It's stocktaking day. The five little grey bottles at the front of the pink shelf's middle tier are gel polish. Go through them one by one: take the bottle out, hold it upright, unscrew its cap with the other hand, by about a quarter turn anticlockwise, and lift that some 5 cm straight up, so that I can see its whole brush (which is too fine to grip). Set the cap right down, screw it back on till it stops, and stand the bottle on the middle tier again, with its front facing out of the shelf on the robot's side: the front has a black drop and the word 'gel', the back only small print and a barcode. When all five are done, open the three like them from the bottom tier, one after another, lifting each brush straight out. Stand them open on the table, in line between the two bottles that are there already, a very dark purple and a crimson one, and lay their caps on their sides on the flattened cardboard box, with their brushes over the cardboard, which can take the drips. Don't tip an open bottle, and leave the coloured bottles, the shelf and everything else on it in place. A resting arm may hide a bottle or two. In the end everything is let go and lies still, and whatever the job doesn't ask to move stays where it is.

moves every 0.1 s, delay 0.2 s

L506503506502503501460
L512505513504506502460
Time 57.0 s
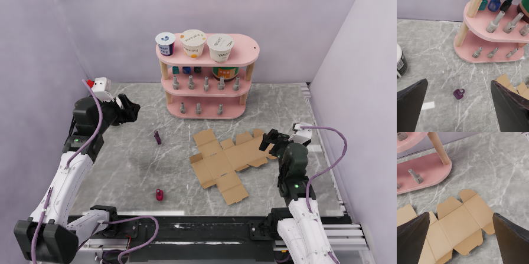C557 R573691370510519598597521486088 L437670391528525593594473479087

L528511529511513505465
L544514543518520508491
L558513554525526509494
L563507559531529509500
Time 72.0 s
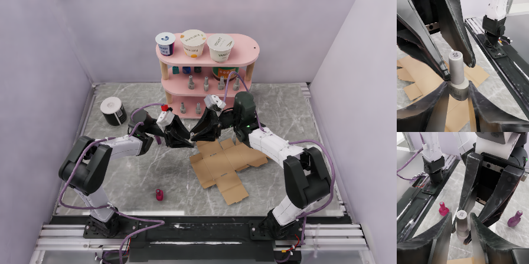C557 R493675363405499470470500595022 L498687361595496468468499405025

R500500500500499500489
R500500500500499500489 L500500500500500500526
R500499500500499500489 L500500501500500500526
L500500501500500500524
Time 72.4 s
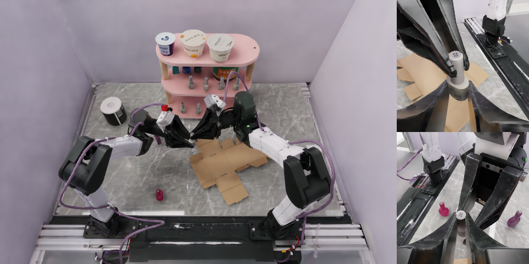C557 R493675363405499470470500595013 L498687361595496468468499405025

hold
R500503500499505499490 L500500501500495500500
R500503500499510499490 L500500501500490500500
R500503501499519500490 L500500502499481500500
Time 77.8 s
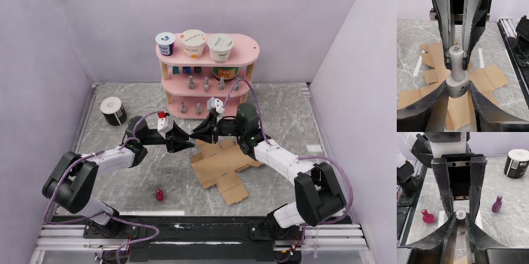C557 R493677366400501501501503600013 L497690364600498498498498400026

R500473495502493501490 L501491497500506499490
R501468498501495500490 L502492500500503500490
R501469499500497499490 L502492502
R502472497498497499490 L502494503
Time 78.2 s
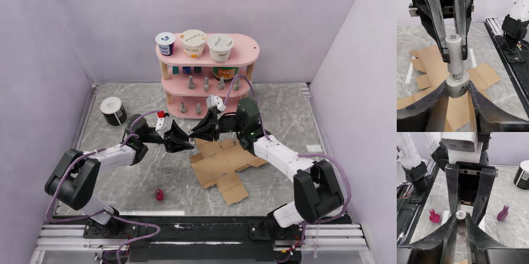C557 R492671364400499491491499600013 L497688362599497488488500401026

R503480496498498498490 L501498502
R504486495498498499490 L500503500497500501490
R504491495498498499490 L500504500497500501490
R504492495 L500503500
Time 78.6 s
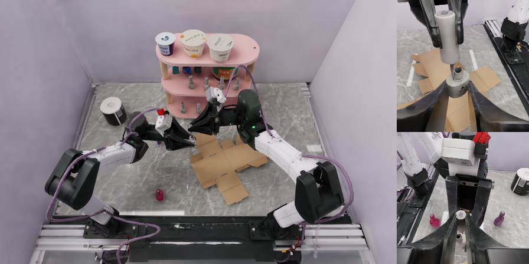C557 R491664365401499490490499599013 L498686362599496487487501401026

R503493495 L500502500
R503492495
R504493496
R503492496
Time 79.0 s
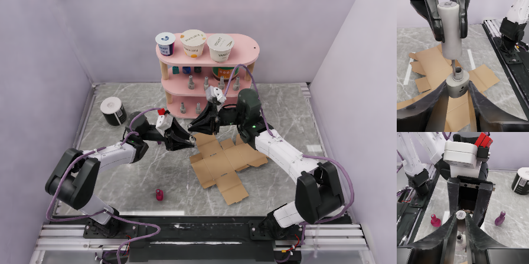C557 R492664365401499490490500599013 L498686362599496486486499401026

R503494497
R502497499
hold
R500502502
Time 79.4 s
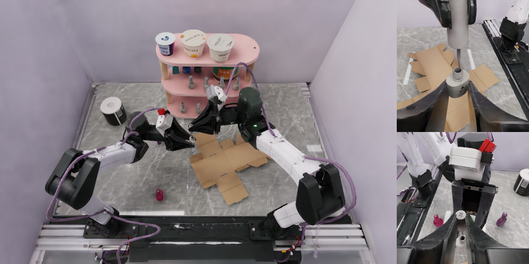C557 R492662363401499488488500599013 L498686362599496486486499401026

R500501502
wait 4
R499501501
hold
hold
R500502501
R501502502
R501505502
R502508502
R501518501
R501527501
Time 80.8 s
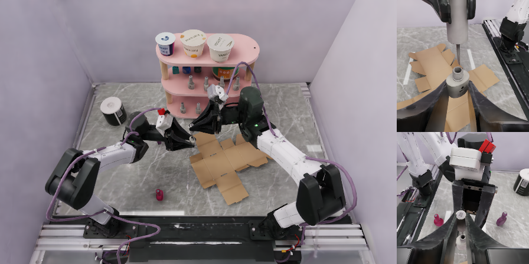C557 R493661364401499488488500599013 L498686362599496486486499401026

R500536500
R500542500
R500537500
R500529499
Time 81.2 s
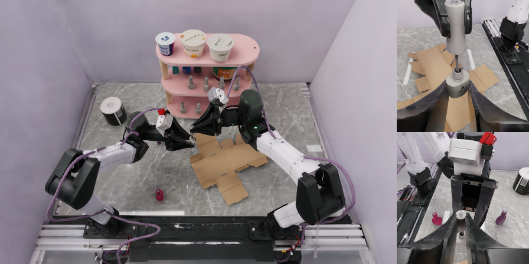C557 R493666364401499489489499599013 L498686362599496486486499401026

R500520499
R501514499
R501514499
R501515498
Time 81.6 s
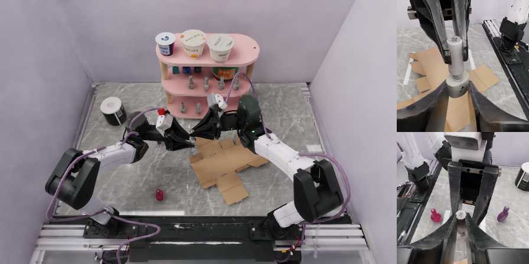C557 R493671364401499488488499599013 L498686362599496486486499401026

R501515498
R501516498
R500514498
R500509500
